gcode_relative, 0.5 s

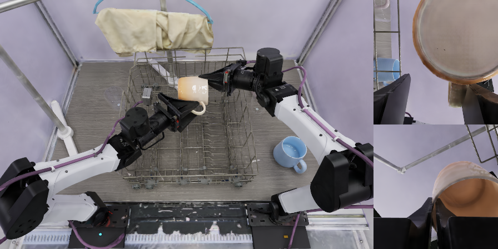R 350 -54 335, 43 88 -21, -45 0 -89, 5. L 277 -19 273, 70 -72 -5, 1 -6 100, 60. Camera -111 -6 856, 50 1 -87, -1 -100 -1

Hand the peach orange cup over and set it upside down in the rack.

T1 G91 G1 X0.7 Y-0.2 Z-0.4 A-0.1 B-0.1 C-0.2 S0.0
T2 G91 G1 X-0.3 Y-0.1 Z-0.2 A0.2 B0.0 C-0.3 S48.3
